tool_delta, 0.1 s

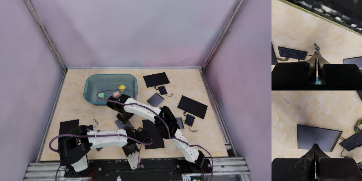R -58 919 391, 13 98 15, 72 1 -70, 0. L -33 922 248, 0 100 -1, -90 -1 -44, 0. Camera 949, 2 82 57, 100 -2 0

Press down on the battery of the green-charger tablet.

R498506518495501499500 L498504503499500499500
